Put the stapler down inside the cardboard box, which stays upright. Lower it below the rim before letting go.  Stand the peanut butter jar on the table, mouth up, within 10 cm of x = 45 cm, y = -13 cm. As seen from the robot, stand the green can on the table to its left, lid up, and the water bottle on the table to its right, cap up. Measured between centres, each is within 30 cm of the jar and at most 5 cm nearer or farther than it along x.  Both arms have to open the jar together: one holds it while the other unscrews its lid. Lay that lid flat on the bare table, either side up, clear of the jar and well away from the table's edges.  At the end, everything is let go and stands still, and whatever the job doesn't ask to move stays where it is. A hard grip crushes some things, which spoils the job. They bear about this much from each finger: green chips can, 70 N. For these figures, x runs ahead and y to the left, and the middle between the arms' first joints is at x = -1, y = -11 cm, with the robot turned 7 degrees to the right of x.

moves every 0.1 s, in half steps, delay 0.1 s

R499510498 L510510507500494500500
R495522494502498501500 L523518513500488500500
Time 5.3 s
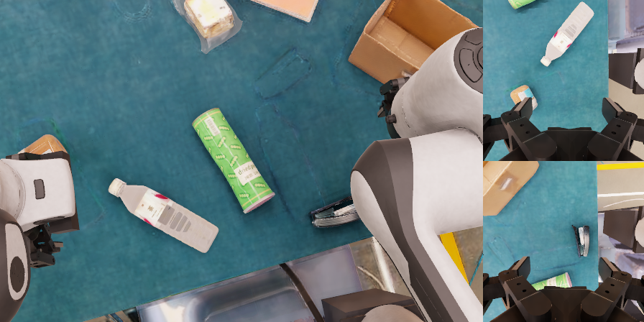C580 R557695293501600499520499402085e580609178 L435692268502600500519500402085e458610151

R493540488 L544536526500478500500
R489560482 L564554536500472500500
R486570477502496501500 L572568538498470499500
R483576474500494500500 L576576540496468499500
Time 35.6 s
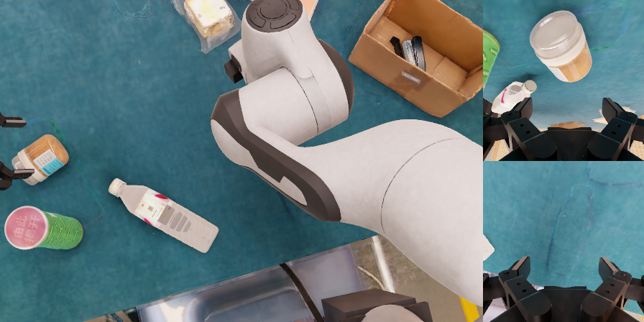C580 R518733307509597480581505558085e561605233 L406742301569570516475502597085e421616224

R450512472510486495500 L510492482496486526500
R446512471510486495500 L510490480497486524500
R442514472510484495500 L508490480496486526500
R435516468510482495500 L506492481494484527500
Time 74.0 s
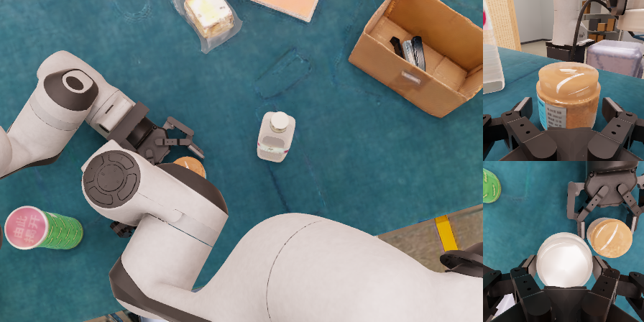C580 R463738272499600499571501570068e549607230 L477762291576524440438500421085e409657252

R467588457502520499490 L470488524
R471602464503516497490 L462486528
R474608469503514497490 L457484533
R479594479503510497490 L462486528
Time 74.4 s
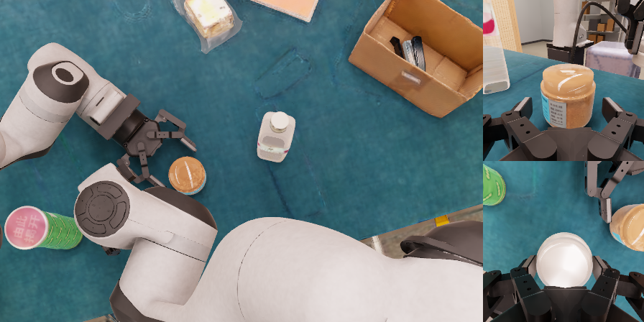C580 R459748264499600499579502562068e543610234 L472760294576524440438501422085e409657252

R482582490502506499490 L459486532
R483570501 L459486533
R483558507 L464488531
R484554510 L469494526
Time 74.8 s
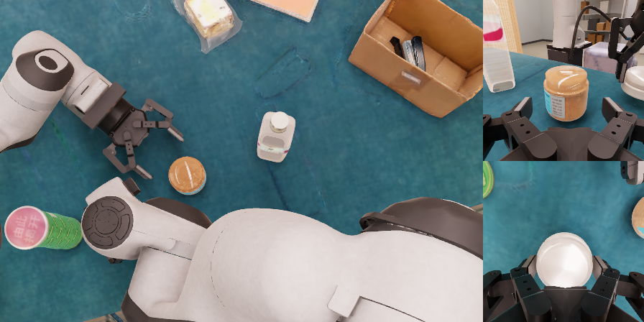C580 R458759261499600498581502559068e536615239 L466756298576524440438502422085e408657252

R484544510 L482500518495498503500
R485536508 L493504510495498503500
R485526508507500498490 L499506504493498502500
R485518508507500498490 L501506502493498502500
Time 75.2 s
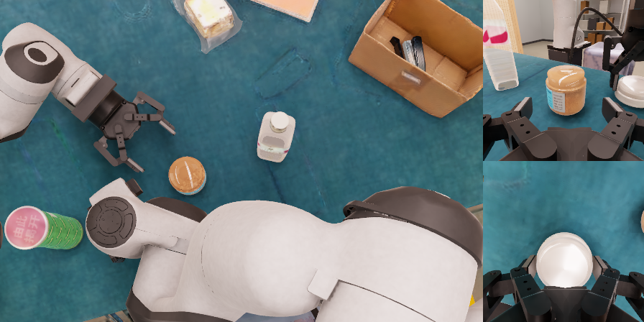C580 R458764261499600497581502558068e533617241 L463755301576525440438503422085e408659253

R488512507507500498490 L501506502495498503500
R488510507 L499506504494498505500
R489510507504498499517 L499504504
R491510510504498499517 L501502502
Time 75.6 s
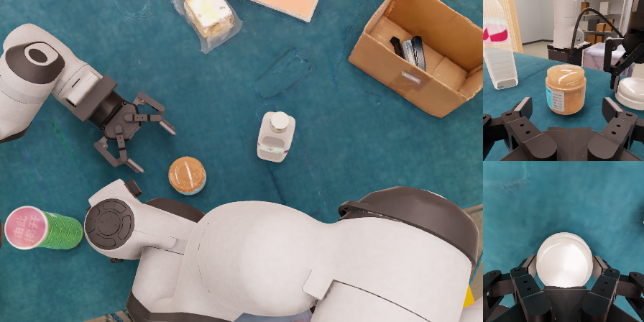C580 R457765261499600498582501558068e532618241 L463756301576524440438501422085e408659253

R491510508504498499517
R493510504502498499512
R494508500
R496504499
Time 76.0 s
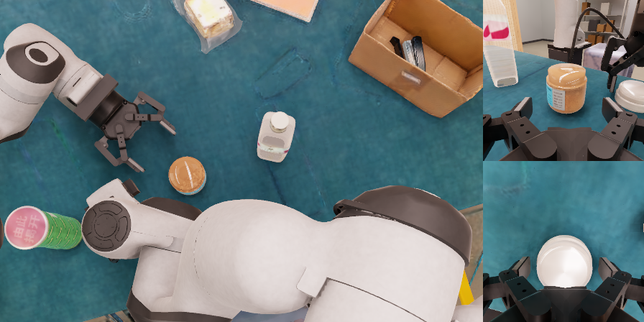C580 R456766262500600500581500558085e531619242 L463756301576524440438499421085e408660253

hold
R502496501
R504496501
R504496501
R504496501
R504482501
R504468501
R504438501
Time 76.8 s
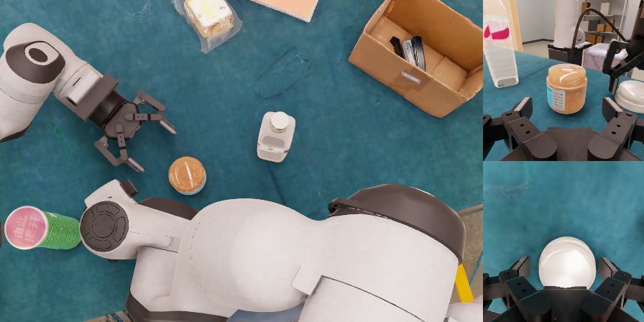C580 R456767262500600500581500558085e531619242 L463756301576524440438499421085e408660253

R506412500
R509406497
R514402494
R517412491
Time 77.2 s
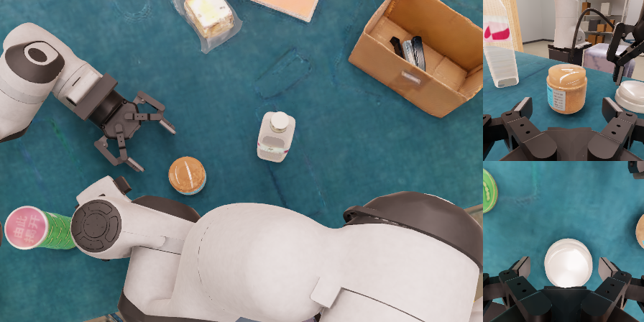C580 R454757264499600502581499558085e535615239 L463756301576524440438500421085e408660253

R521426487
R523440486494500498500
R525452487494500498500
R525462485494498498500
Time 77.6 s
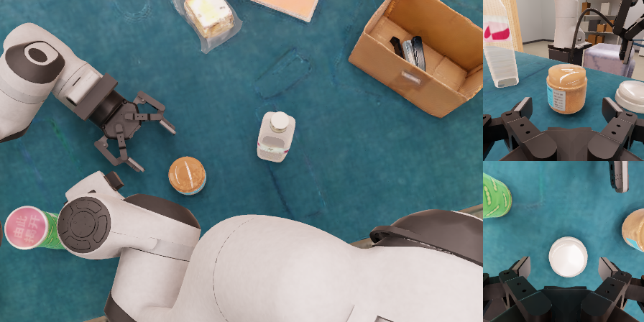C580 R453748264499600503582499558085e539612235 L463756301576524440438500421085e408660253

R525466485492498498500
R526468483492498498500
R526468483492498498500
R525466485494500498500
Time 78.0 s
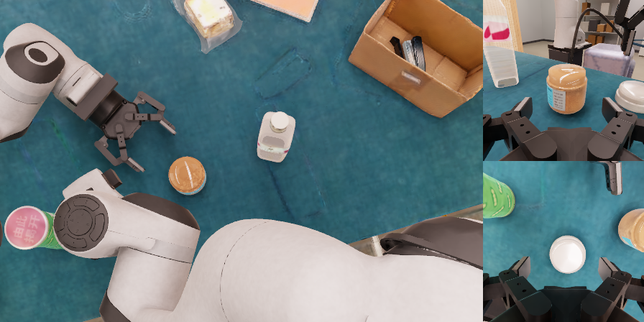C580 R453746264499600502581499558085e541611234 L463756301576524440438500421085e408660253

R525468485494500498500
R524474484494500498500
R524480482494498498500
R524484482494498498500
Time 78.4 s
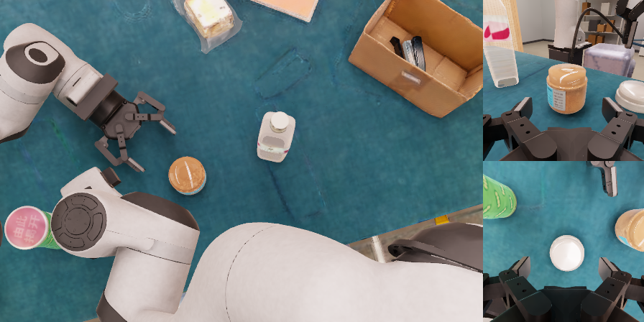C580 R453743264499600503582499558085e542610233 L463756301576524440438500421085e408660253

R524488482492498498500
R526488483492498498500
R523488486
R517488491
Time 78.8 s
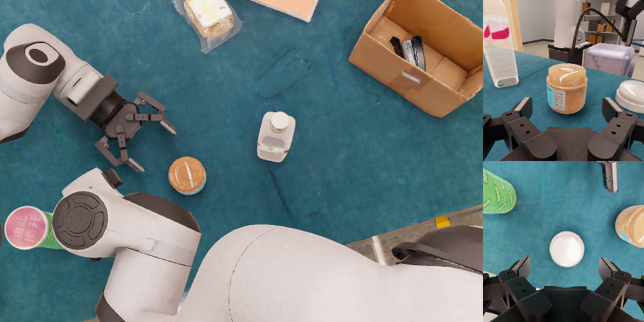C580 R455742263500600501581500558085e543609232 L464756301576524440438500421085e408660253

R508492494
R503496497
hold
R496504501
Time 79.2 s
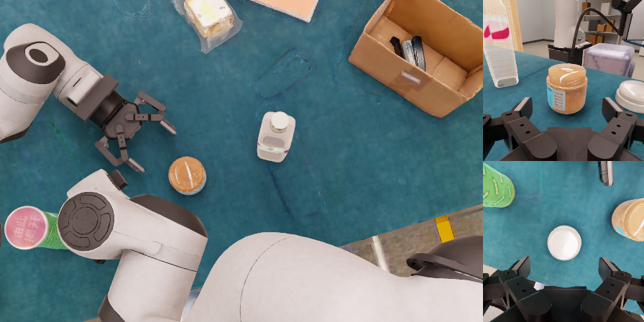C580 R457741262500600500581500559085e545608230 L464756301576524440438500421085e408660253

R496506501
R495504503
R495504503
R495504503
R495504503
R496504501
R494504500
R494504500
R494504500
R494504500
R494504500
R493504502
R495502503
R496502501
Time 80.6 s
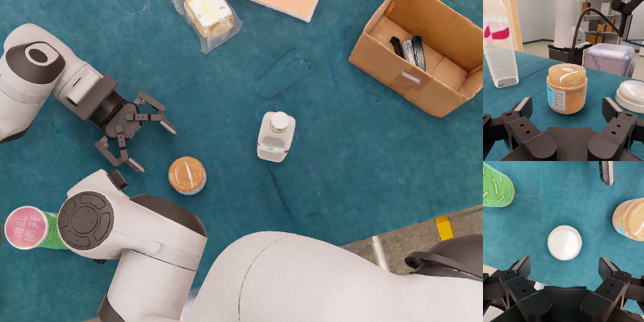C580 R457741262500600499581500559085e545608230 L464756301576524440438500421085e407660253

hold
hold
hold
hold
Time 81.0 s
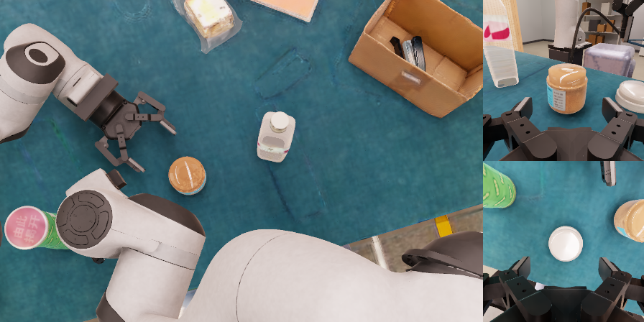C580 R456741262500600499581501558085e545608231 L464756301576524440438500421085e407660253

hold
hold
hold
hold
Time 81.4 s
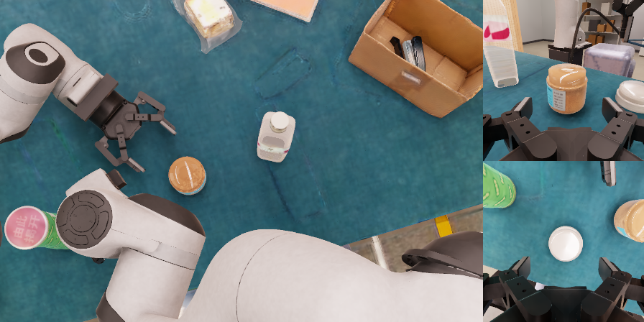C580 R456741262500600499581501558085e545608231 L464756301576524440438500421085e408660253

hold
hold
hold
hold
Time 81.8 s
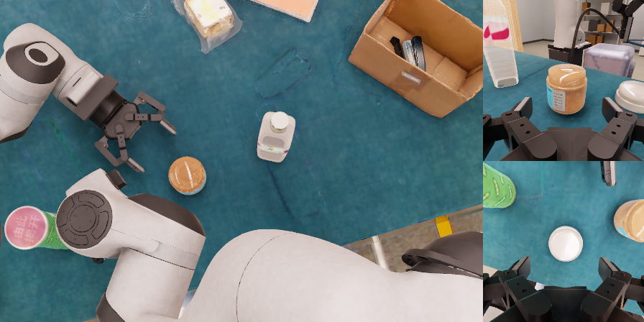C580 R456741262500600499581501558085e545608231 L464756301576524440438500421085e408660253

hold
hold
